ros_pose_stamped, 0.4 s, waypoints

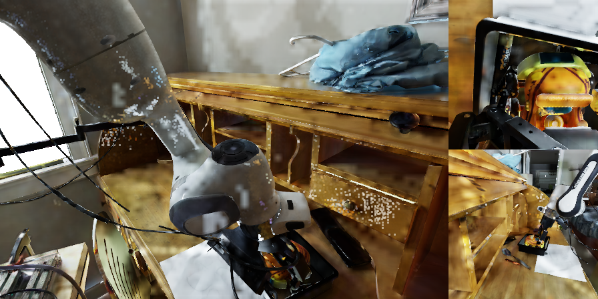R 600 -45 49, 34 11 -94, -32 95 -1, 83. Camera 370 -385 508, 29 88 -38, 94 -34 -6
pose: {position: {x: 0.6001, y: -0.0453, z: 0.0494}, orientation: {x: -0.158, y: 0.971, z: 0.026, w: 0.177}}
gripper: {position: 0.0826}

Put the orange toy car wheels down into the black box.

pose: {position: {x: 0.5688, y: -0.0536, z: 0.1229}, orientation: {x: -0.160, y: 0.971, z: 0.026, w: 0.178}}
gripper: {position: 0.0822}
